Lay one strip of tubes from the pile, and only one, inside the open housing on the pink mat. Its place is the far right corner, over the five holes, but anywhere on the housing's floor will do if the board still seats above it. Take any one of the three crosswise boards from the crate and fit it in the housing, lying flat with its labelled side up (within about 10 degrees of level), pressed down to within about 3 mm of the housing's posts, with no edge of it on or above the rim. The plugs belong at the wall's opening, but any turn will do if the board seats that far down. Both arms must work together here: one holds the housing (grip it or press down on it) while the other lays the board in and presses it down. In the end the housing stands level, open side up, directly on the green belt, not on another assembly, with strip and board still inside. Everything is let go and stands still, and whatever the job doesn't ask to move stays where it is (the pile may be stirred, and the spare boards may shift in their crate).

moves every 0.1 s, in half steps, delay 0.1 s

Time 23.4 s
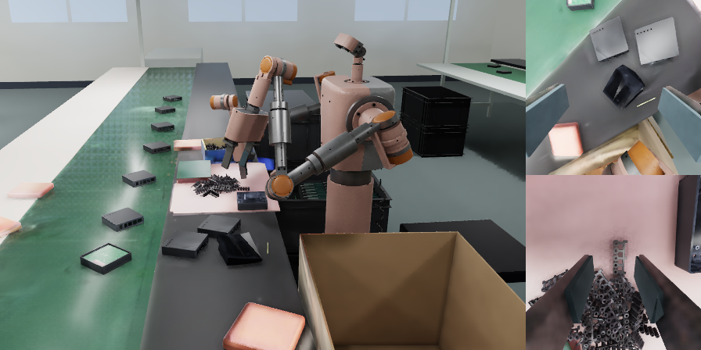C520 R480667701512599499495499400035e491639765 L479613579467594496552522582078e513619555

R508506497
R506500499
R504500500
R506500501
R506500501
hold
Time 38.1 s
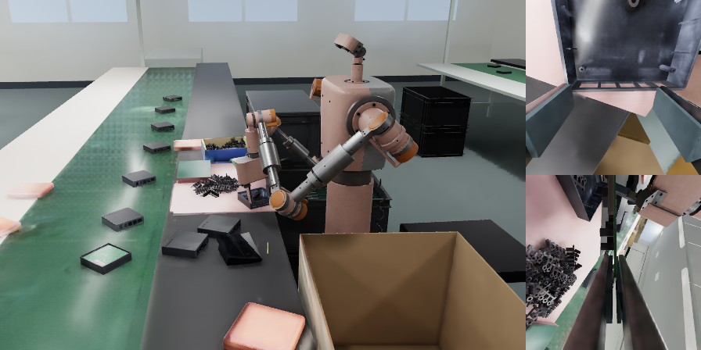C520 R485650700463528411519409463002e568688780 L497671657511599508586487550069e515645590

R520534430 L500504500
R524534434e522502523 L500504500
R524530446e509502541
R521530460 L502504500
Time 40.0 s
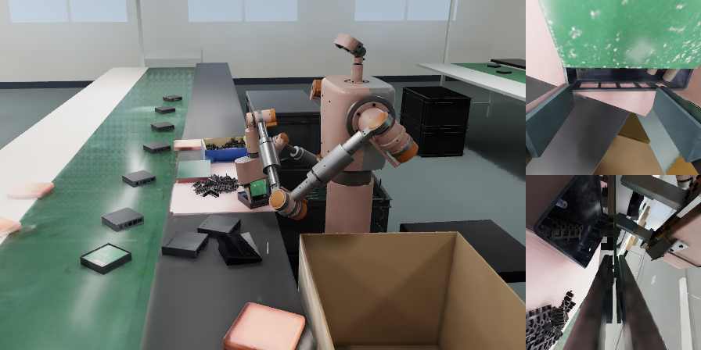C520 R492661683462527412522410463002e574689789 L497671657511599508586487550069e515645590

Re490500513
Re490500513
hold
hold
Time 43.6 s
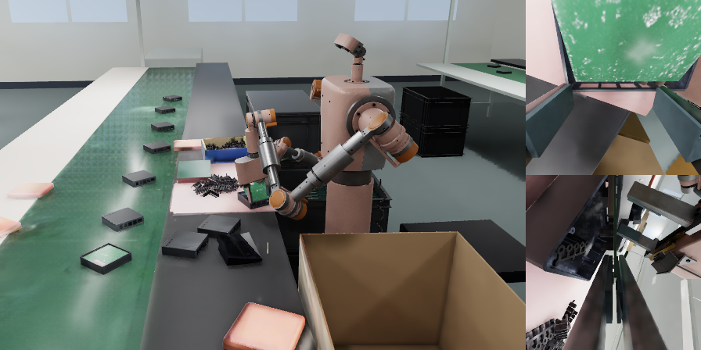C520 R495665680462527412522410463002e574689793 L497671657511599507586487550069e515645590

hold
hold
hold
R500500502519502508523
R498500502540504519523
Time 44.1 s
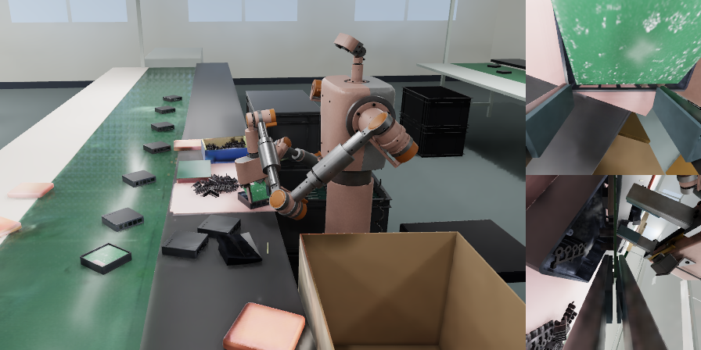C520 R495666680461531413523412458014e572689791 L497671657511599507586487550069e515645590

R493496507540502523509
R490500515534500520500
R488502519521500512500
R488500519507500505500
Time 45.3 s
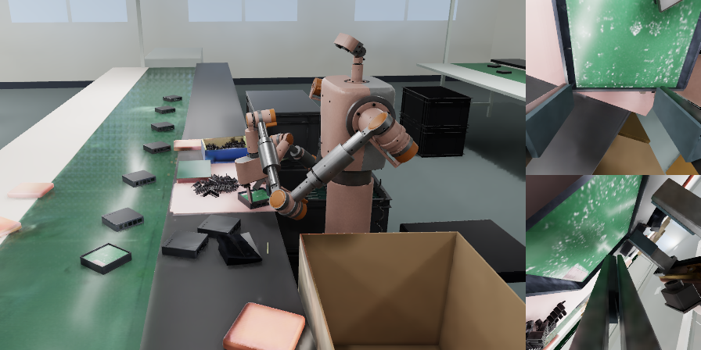C520 R493668672456541420531423444000e566689781 L497671657511599507586487550069e515645590

hold
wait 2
R500512500502498500500
R500524500
R500522500
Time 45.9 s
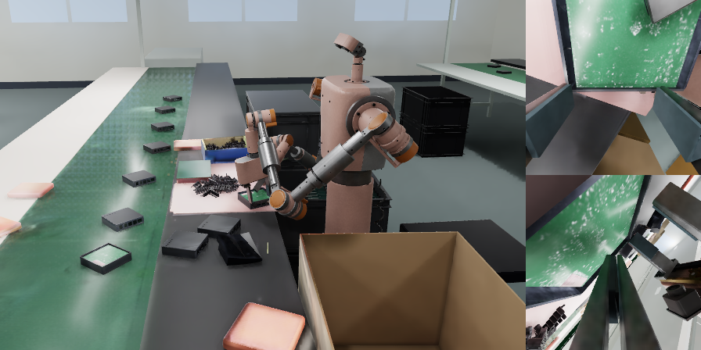C520 R492670672457541420531423444000e567689782 L497671657511599507586487550069e515645590

R500518500
R500508500
hold
hold
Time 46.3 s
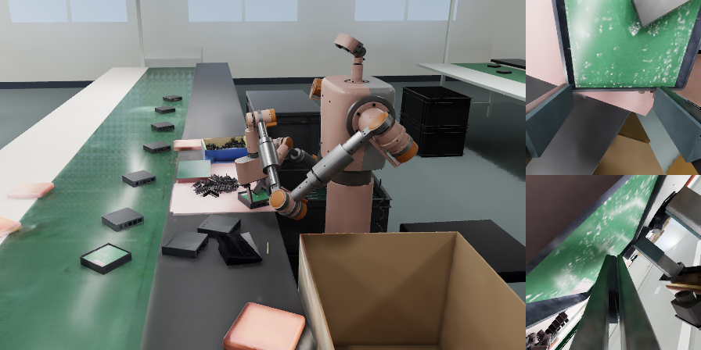C520 R492671672456540420531423444000e567689783 L497671657511599507586487550069e515645591

hold
R502506500502498502500
R502510500
R502508502
R502506500
R502506500
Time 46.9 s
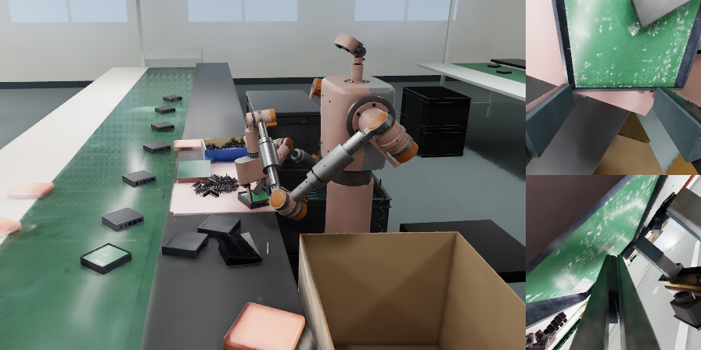C520 R492671672456540419533423445000e567689784 L497671657511599507586487550069e515645591

R502506500
R502506500
R502506502
R502506500
R502506500
R502492502 L500490500
R502478500 L500478500
R501458510500500500540 L485476508509500509460
R500442520500500502540 L468478516518498518460
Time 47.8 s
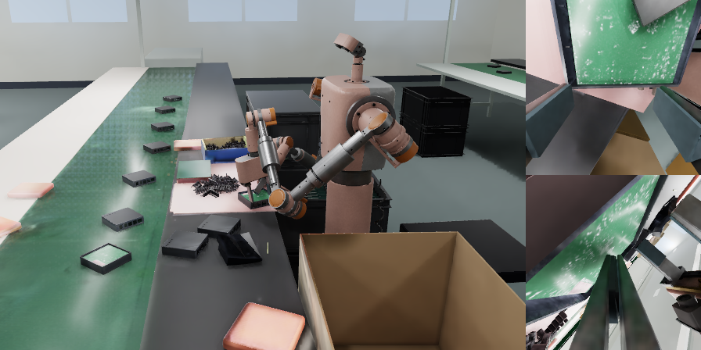C520 R493669673457542420532424443016e566689784 L497669658510599509586487549049e515645589

R499442560500502502524 L451494526529498530465
R501446597 L436508533538498539481
R497456610e474492584 L443512525532496534493
R498458606e474490588 L453512521527496527500
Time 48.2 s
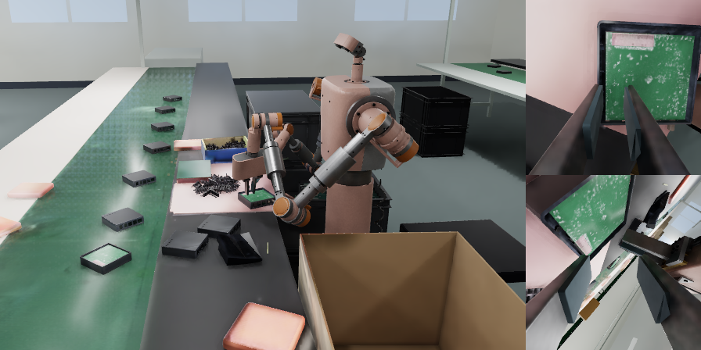C520 R494658688457541420532424444040e563688787 L484668664486594532587497549017e519650583

R497470580 L477508511514498514500
R497478556 L496504500
R499488526e543506445
R501492506496504498500e512502487 Le505508507
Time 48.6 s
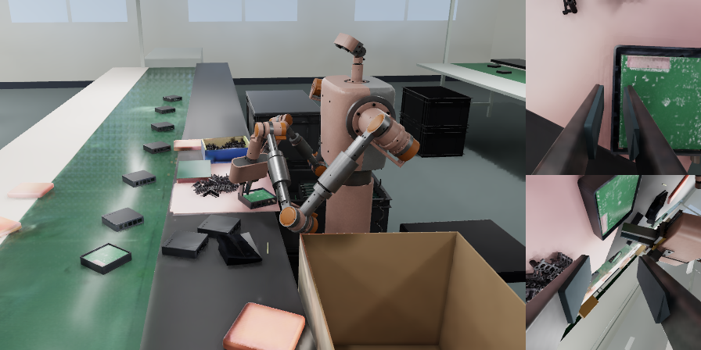C520 R493654701458541419533424444040e565688789 L482669665480590538587498549016e522654579

Re499500510 Le505508509
Re497500512
Re497500512
Re497500512
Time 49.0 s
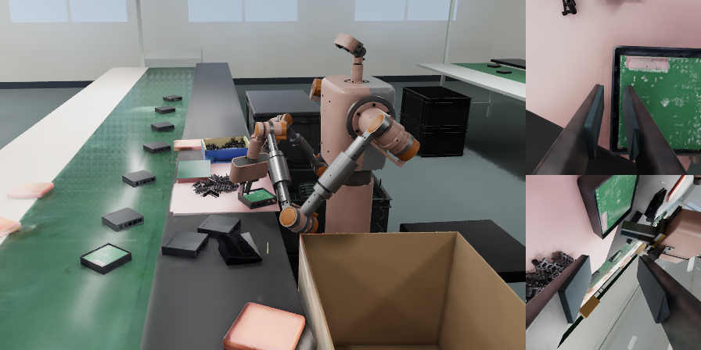C520 R493654701458541419533424444040e567688786 L482669665480590538587499549016e523655580

Re497500512
Re497500512
R500500500500500500500 L498510500
L498518502500500502500
L500518502
L500516500
L500512500e513516512
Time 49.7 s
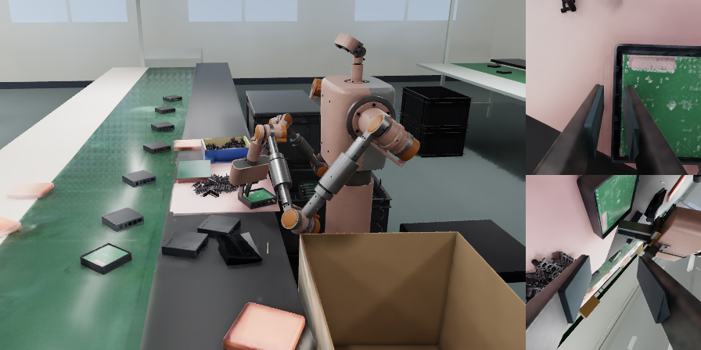C520 R493654701458541419533424444040e567688786 L481672666479590538587499549016e524656580

L500512500e513516514
L502508502500498500485
L502504500500498500485
hold
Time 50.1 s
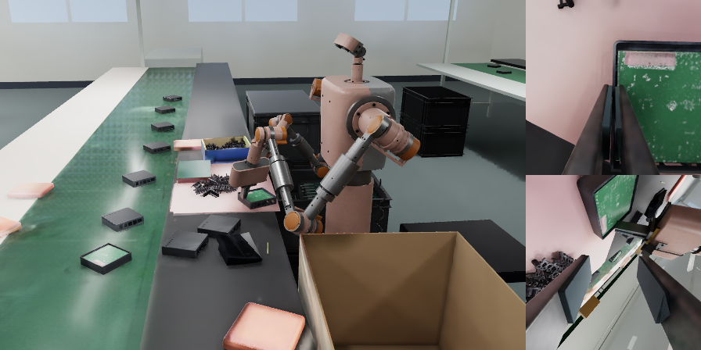C520 R493654701458541419533424444040e567688786 L481673666478590538587500550002e526658581

hold
hold
L500476498
L500450500
L500440502
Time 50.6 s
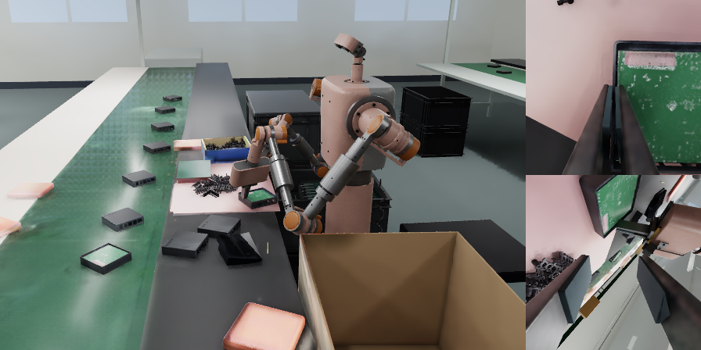C520 R493654701458541419533424444040e567688786 L482670665479591537587500550002e524657582

L498438502
L498464502
L498486502
hold
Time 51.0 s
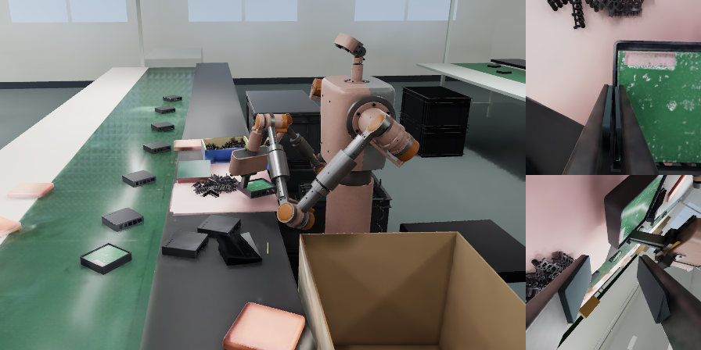C520 R493654701458541419533424444040e567688786 L482662665479590537587500550002e521653584

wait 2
L474500483500486500499
L446498461500474500499
L413498437500458500499
L394498423500448500499
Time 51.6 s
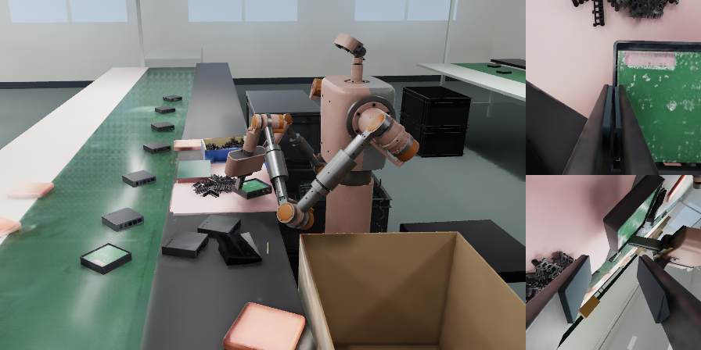C520 R493654701458541419533424444040e567688786 L472662658473590533577499564002e520651582

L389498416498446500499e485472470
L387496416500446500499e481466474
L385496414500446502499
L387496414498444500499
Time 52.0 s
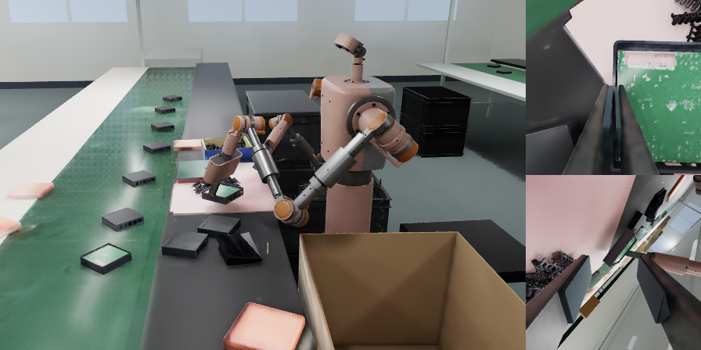C520 R493654701458541419533424444040e567688786 L448662642462590520545499589000e517646579

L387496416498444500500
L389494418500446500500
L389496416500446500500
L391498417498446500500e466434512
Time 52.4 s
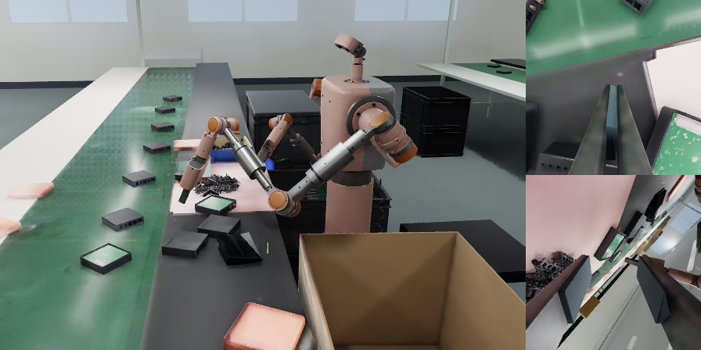C520 R493654701458541419533424444040e567688786 L425662624458591503505499600000e512637581

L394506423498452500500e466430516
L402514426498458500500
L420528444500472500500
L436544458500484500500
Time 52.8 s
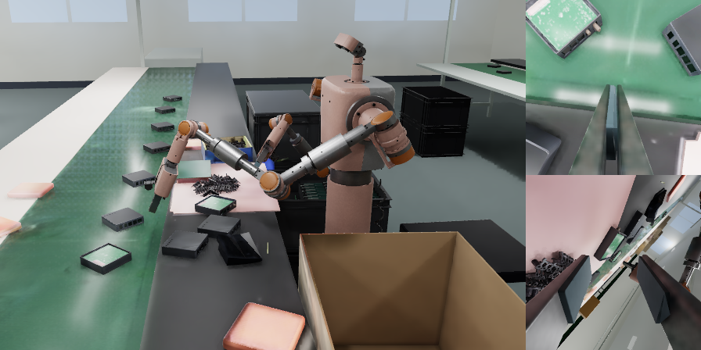C520 R493654701458541419533424444040e567688786 L404665610459591490475499597000e506626585

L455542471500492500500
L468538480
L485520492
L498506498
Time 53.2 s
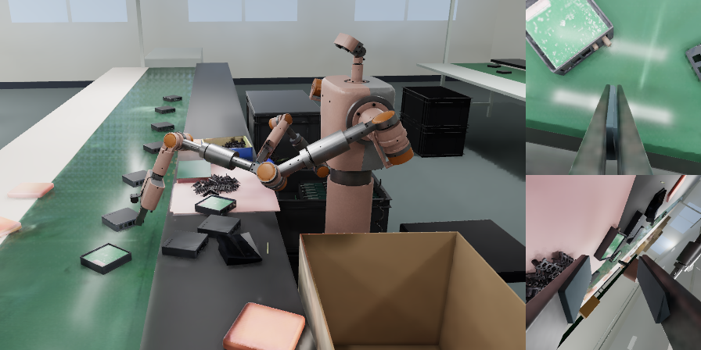C520 R493654701458541419533424444040e567688786 L398673605460591489472499596000e505622588

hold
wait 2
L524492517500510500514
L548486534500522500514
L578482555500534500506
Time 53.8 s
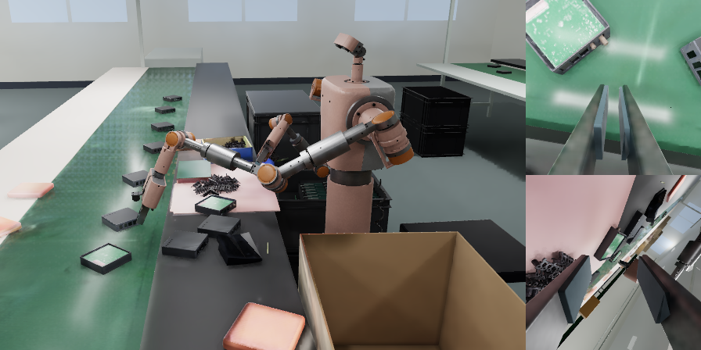C520 R493654701458541419533424444040e567688786 L402670609458591492479499598015e506626585

L599478568500542500500
L608474577500546500500
L606472577500546502500e525536461
L606474575500546502500e520526466
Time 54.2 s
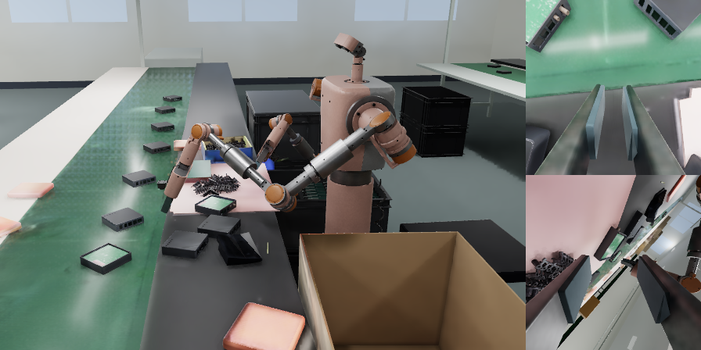C520 R493654701458541419533424444040e567688786 L423664624458590506511499599015e512637578

L608474573500548500500
L599478568500542500500
L587482563500538500500
L559506543500526500500
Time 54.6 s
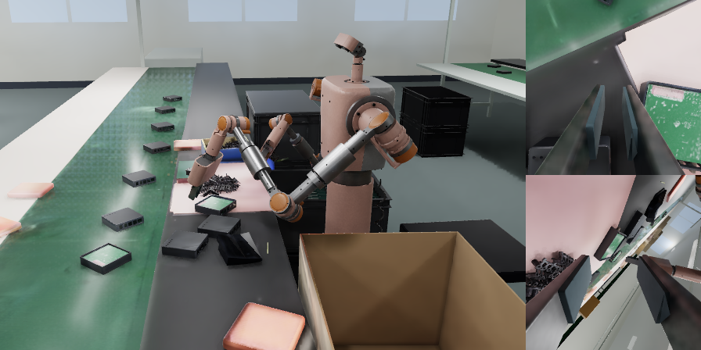C520 R493654701458541419533424444040e567688786 L443660638461590518541500591015e515641574

L533528524500514500500
L515542508500506500500
L506546503
L502530500
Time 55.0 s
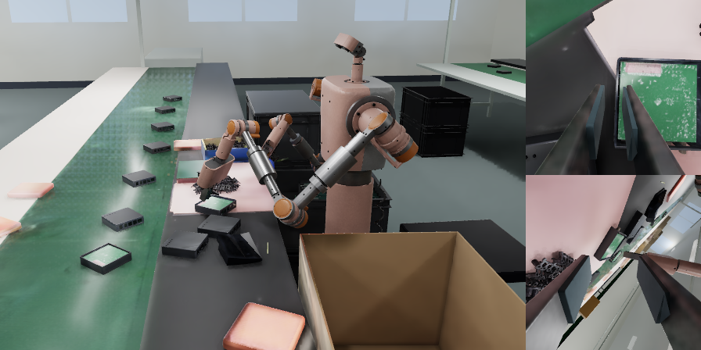C520 R493654701458541419533424444040e567688786 L448667641462590521547499588015e518645573

L502510500
hold
hold
L502512500
L504522500
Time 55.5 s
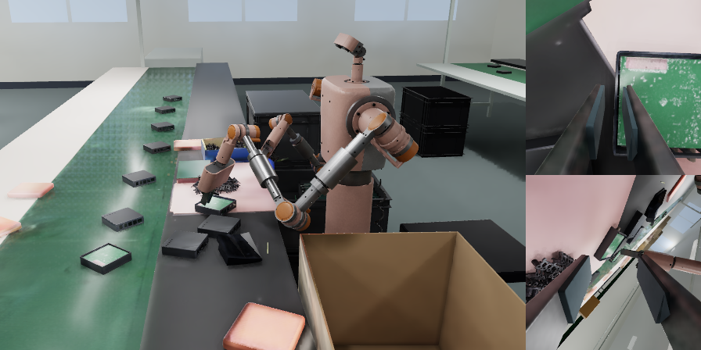C520 R493654701458541419533424444040e567688786 L448669641462590521547499588015e519647573

L506522501
L504520500
L502516502
L502514500
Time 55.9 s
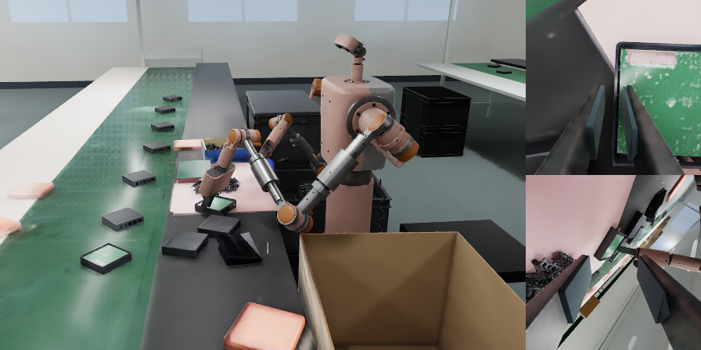C520 R493654701458541419533424444040e567688786 L449673642462590521547499588015e520649572

L500508500500502498486
L500502500500502500486
hold
hold
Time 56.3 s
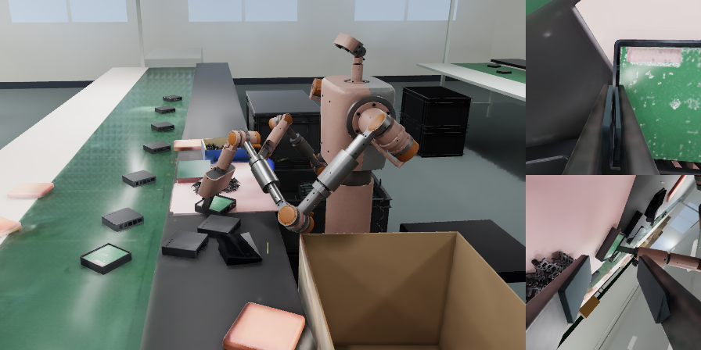C520 R493654701458541419533424444040e567688786 L449673642462590521548499588002e521649572

hold
L500476500
L500450500
L500442500
L498442502
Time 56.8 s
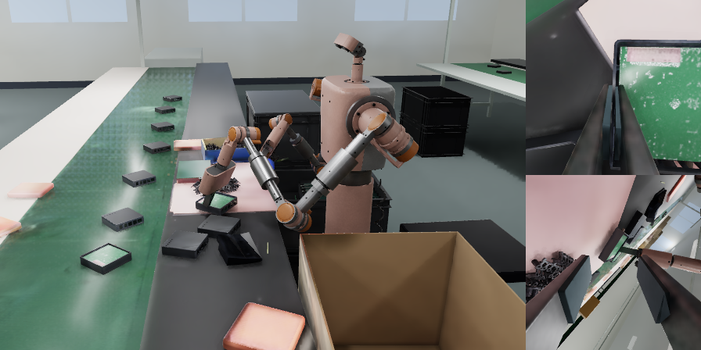C520 R493654701458541419533424444040e567688786 L449667641463591520548500588002e519647573

L498464502
L498486502
hold
hold
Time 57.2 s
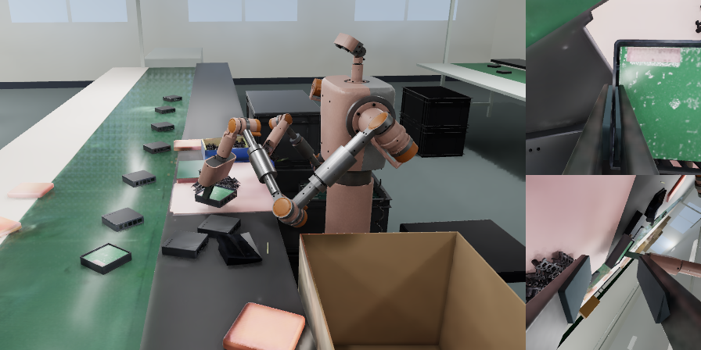C520 R493654701458541419533424444040e567688786 L449663641463591520548500588002e516644574

hold
L478498485500488500499
L457498469500476500499
L443496457500470500499
L435496454500468500499
L433498452500468500499
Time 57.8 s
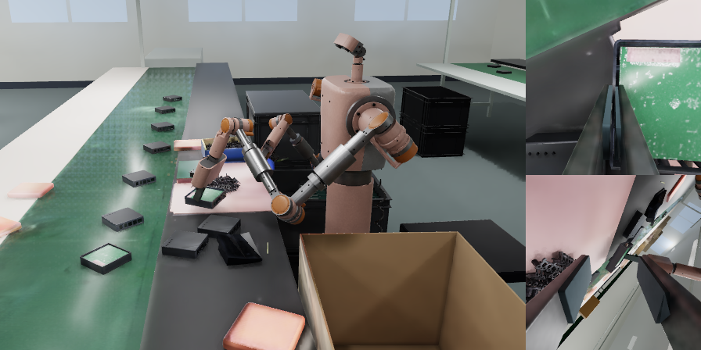C520 R493654701458541419533424444040e567688786 L439663634460591513530499596002e515641575

L435498452500468500499
L435496452500468500499
L435498452498468500499
L435496452498468500499
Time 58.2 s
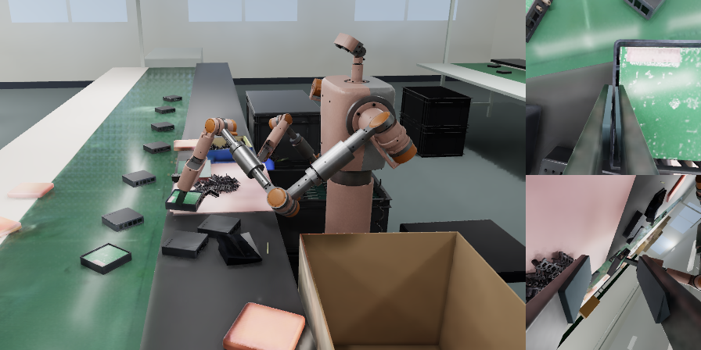C520 R493654701458541419533424444040e567688786 L425662624458591503506499600002e511636577

L435498452500468500499
L435498454500468500499
L437500454500468500499e478450518
L442510459500474500499e482454516
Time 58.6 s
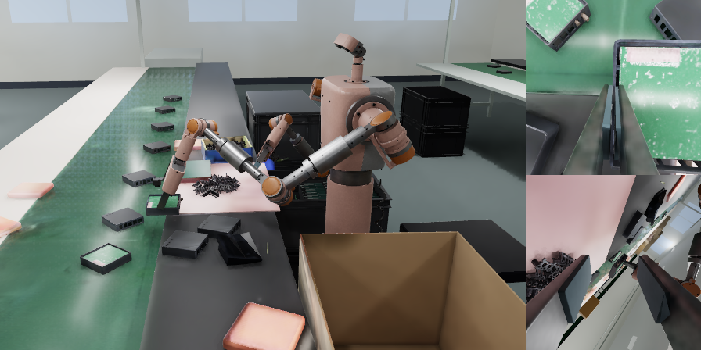C520 R493654701458541419533424444040e567688786 L411662614459591494482499598002e507628581

L444518459498480500499
L452532466500488500499
L457542469500492498499
L467540476
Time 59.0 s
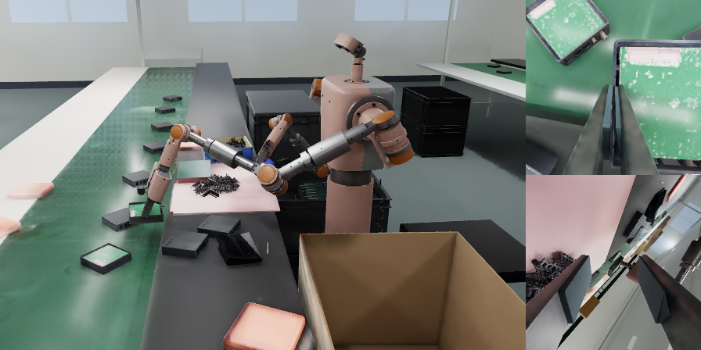C520 R493654701458541419533424444040e567688786 L401669607460591489472499596002e505622585

L474538481
L487520492
L496506498
hold
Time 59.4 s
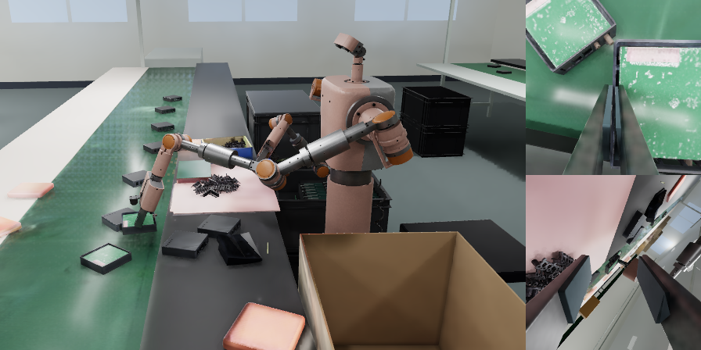C520 R493654701458541419533424444040e567688786 L398673605461591489471499596002e504620587

hold
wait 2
L502520498498500502499
L502540498
L502552500
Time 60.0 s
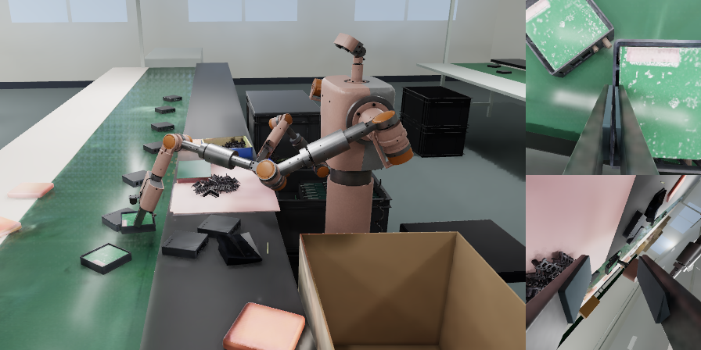C520 R493654701458541419533424444040e567688786 L397676606459591489472499596002e504621587

L502558498
L500546498
L500530498
L500520500
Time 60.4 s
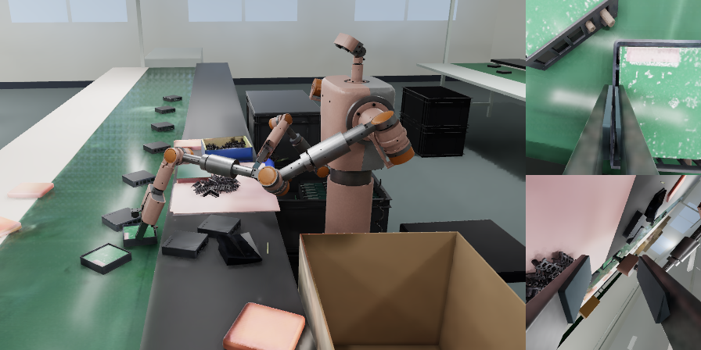C520 R493654701458541419533424444040e567688786 L397685605459591488471499596002e506625588

L502518500
L502510500
L502506500e499496492
L502506500e499496492
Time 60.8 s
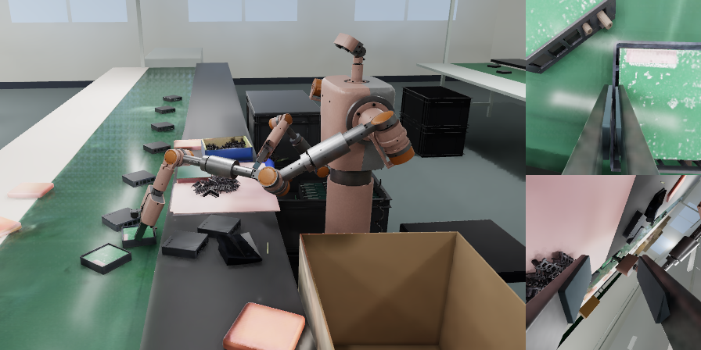C520 R493654701458541419533424444040e567688786 L397685605458590488472500596002e506625588

L502506500
L502506500
L504506498
L504506498
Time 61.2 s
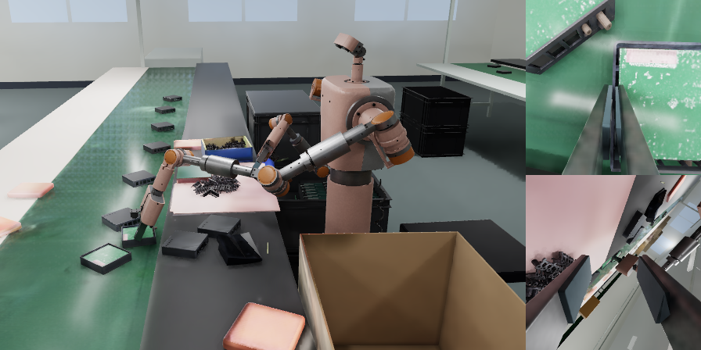C520 R493654701458541419533424444040e567688786 L396685605458590488472500596002e505625587

L502506500
L502506500500500500514
L504506500500500500511
L504508500
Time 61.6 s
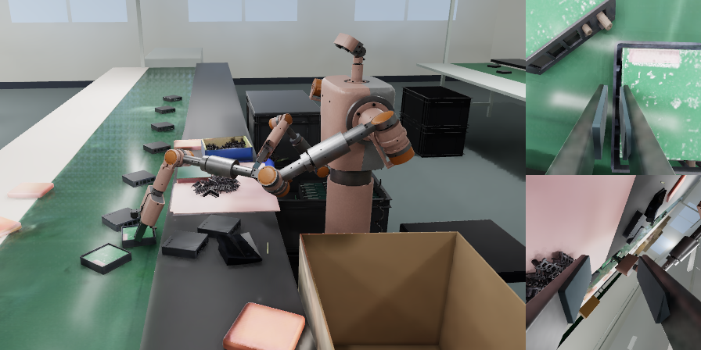C520 R493654701458541419533424444040e567688786 L396685605457590488472500596014e505625587

L504506500
L504506500
L504506500
L504482500
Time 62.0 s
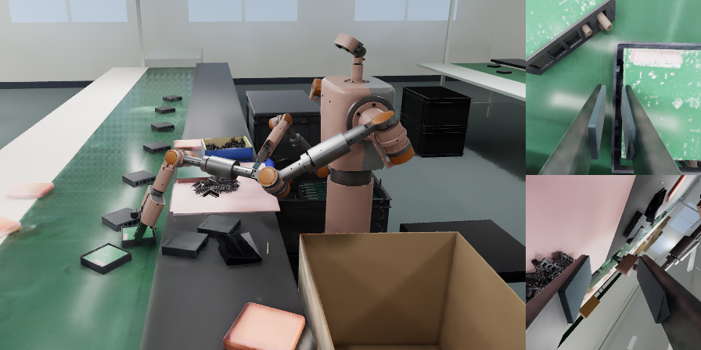C520 R493654701458541419533424444040e567688786 L396685605457590488472499596013e506625586

L504458500
L522430503500500498528
L540412505500500500528
L564414507500500502510
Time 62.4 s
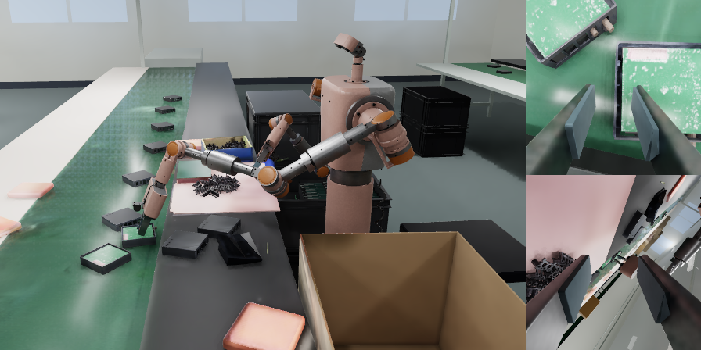C520 R493654701458541419533424444040e567688786 L402674606459590487471500596041e506625583

L581422510
L568448506
L546464503
L522484503
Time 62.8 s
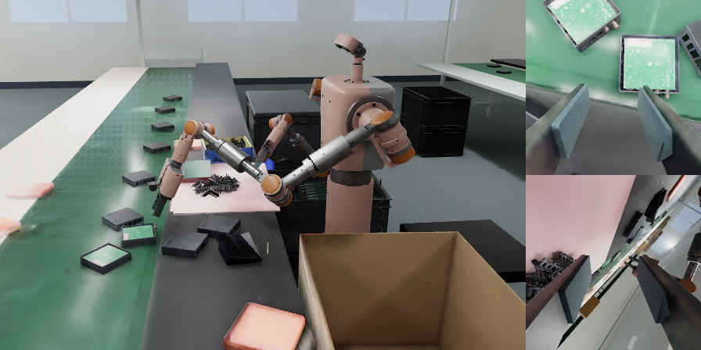C520 R493654701458541419533424444040e567688786 L415661607458590488471500596041e508628576

L506496501
L502502500
hold
hold
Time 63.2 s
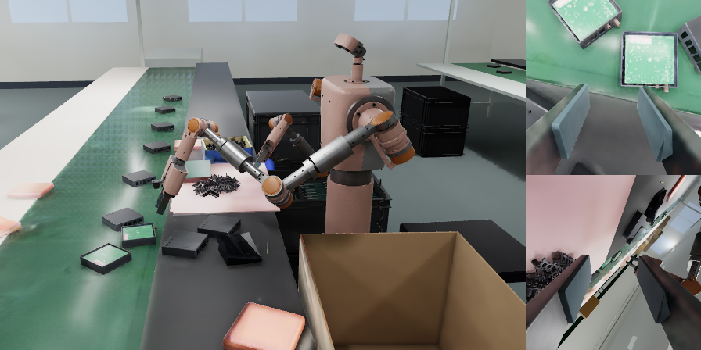C520 R493654701458541419533424444040e567688786 L416660607458590488471500596041e508628575

hold
hold
hold
hold
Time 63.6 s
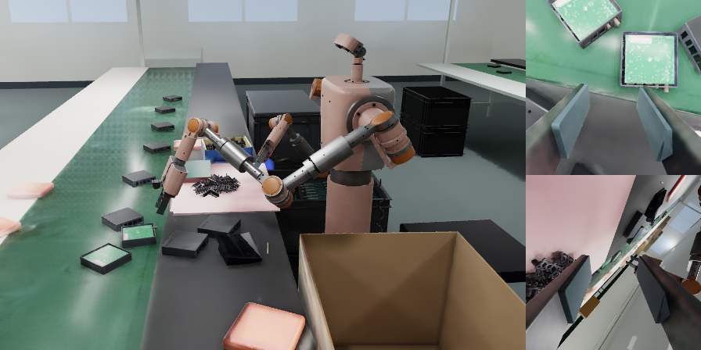C520 R493654701458541419533424444040e567688786 L416661607458590488471500596041e508628575

hold
hold
hold
hold
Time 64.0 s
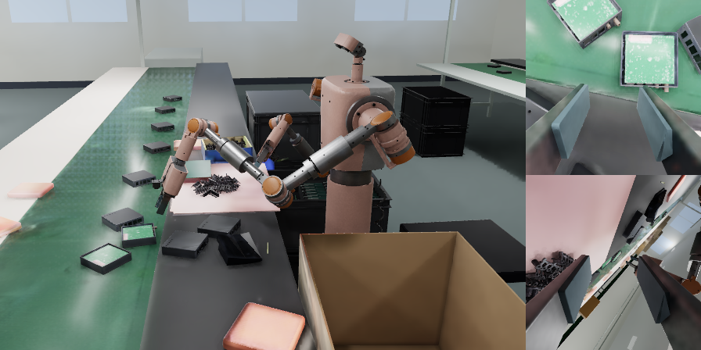C520 R493654701458541419533424444040e567688786 L416661607458590488471500596041e508628575

hold
hold
hold
hold
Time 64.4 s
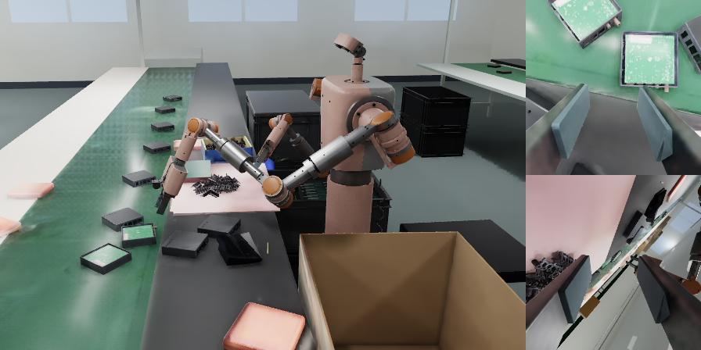C520 R493654701458541419533424444040e567688786 L416661607458590488471500596041e509628575

done
